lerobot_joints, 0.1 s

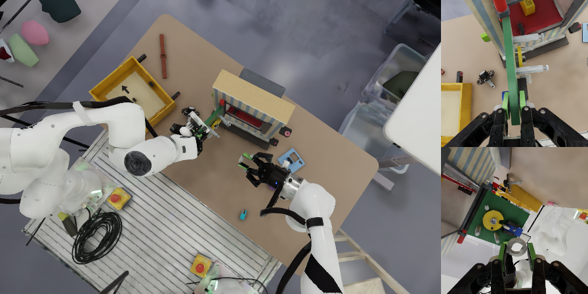R joints -69 32 82 -130 59 124 23, 490 -119 187, -9 97 -22, -84 -20 -51, 33. L joints -67 -18 24 -131 38 135 -58, 455 72 248, 51 -6 -86, -12 -99 0, 13. Camera 361 -111 1267, 11 8 -99, 59 -81 0
{"right_j1.pos": -69.3, "right_j2.pos": 31.7, "right_j3.pos": 81.6, "right_j4.pos": -129.6, "right_j5.pos": 59.4, "right_j6.pos": 123.7, "right_j7.pos": 22.9, "right_grip.pos": 41, "left_j1.pos": -67.5, "left_j2.pos": -18.4, "left_j3.pos": 23.8, "left_j4.pos": -131.0, "left_j5.pos": 37.8, "left_j6.pos": 134.5, "left_j7.pos": -57.6, "left_grip.pos": 16}

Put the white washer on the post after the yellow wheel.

{"right_j1.pos": -65.2, "right_j2.pos": 35.6, "right_j3.pos": 79.7, "right_j4.pos": -129.0, "right_j5.pos": 64.4, "right_j6.pos": 127.2, "right_j7.pos": 22.9, "right_grip.pos": 0, "left_j1.pos": -67.5, "left_j2.pos": -18.4, "left_j3.pos": 23.8, "left_j4.pos": -131.0, "left_j5.pos": 37.8, "left_j6.pos": 134.5, "left_j7.pos": -57.6, "left_grip.pos": 1}
